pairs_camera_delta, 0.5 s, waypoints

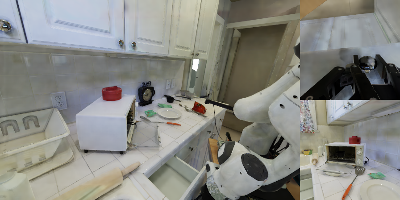R 195 450 522, -27 79 55, -78 16 -60, 32. Camera 447, 5 -95 -32

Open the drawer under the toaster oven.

position x=+16 y=+5 z=-16 rotation rx=-0.4 ry=-0.2 rz=-0.9 grip=-32
